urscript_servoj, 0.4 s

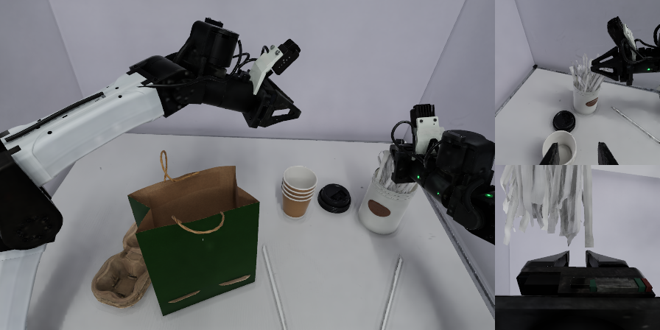R joints 17 66 42 9 13 -1, 387 -317 268, 96 7 -27, -9 99 -8, 19. L joints -44 119 128 -32 28 11, 367 -68 372, 26 -90 -36, -96 -28 0, 31. Camera -149 14 676, 75 -1 -66, 2 -100 3
servoj([0.2948, 1.1557, 0.7325, 0.1520, 0.2268, -0.0112]) # right
rq_move(201) # right
servoj([-0.7693, 2.0819, 2.2348, -0.5646, 0.4811, 0.1898]) # left
rq_move(168) # left

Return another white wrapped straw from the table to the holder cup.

servoj([0.3244, 0.9521, 0.7963, -0.2569, 0.2186, 0.0694]) # right
rq_move(199) # right
rq_move(167) # left
